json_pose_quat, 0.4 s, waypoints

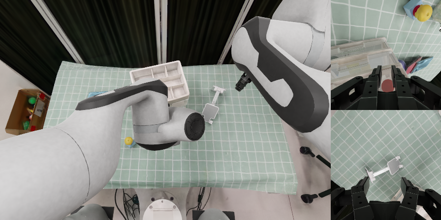R 497 -308 321, 0 0 -100, -75 66 0, 55. L 417 15 161, 38 39 -84, -25 92 31, 18. Camera 166 -40 848, 38 0 -93, 3 -100 1
{"right": {"position": [0.497, -0.308, 0.321], "rotation": [0.000, 0.411, -0.912, -0.002], "gripper": 0.055}, "left": {"position": [0.417, 0.015, 0.161], "rotation": [0.217, -0.091, 0.954, 0.184], "gripper": 0.018}}

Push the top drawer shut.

{"right": {"position": [0.497, -0.307, 0.321], "rotation": [0.001, 0.410, -0.912, -0.005]}, "left": {"position": [0.426, 0.016, 0.166], "rotation": [0.227, -0.102, 0.951, 0.185]}}
